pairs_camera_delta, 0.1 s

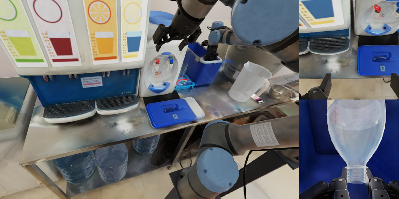R 490 -293 1206, 7 73 68, 95 -27 19, 27. L 69 -184 530, -27 30 92, 94 -13 32, 87. Camera 765, 12 -71 -69

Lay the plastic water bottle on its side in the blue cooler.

R: position x=-1 y=+7 z=+7 rotation rx=-0.5 ry=+0.4 rz=-0.2 grip=-27 | L: grip=+1
